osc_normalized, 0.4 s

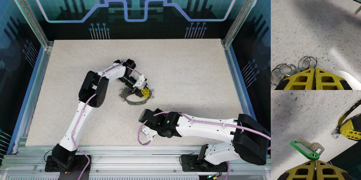R 204 -110 95, 64 -2 -77, 54 73 43, 3. L 354 -59 17, -47 -78 -42, -86 51 0, 3. Camera -159 -2 953, 50 1 -86, 0 -100 -1

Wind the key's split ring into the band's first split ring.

[0.127, 0.229, -0.177, 0.002, 0.000, -0.005, 1.00, 0.000, 0.000, 0.000, 0.000, 0.000, 0.000, 1.00]
